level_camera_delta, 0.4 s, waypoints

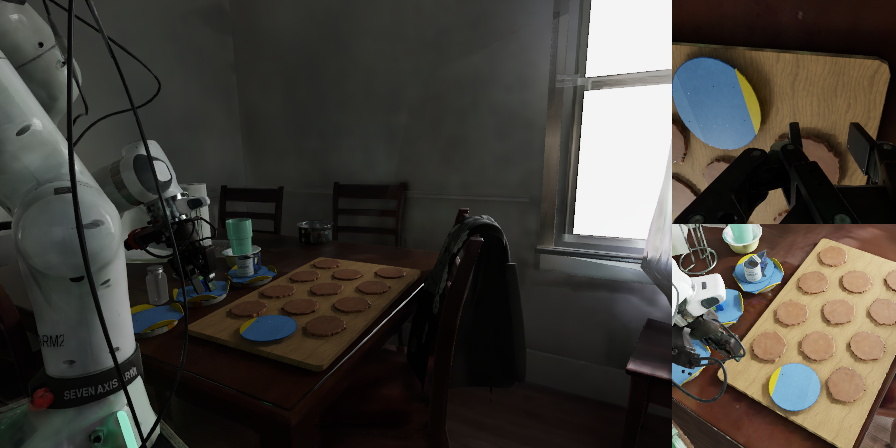R -313 329 884, 33 94 -4, -83 31 47, 41. Camera 437, -1 21 98, 100 4 0

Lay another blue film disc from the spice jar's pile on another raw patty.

R389540488511534539499
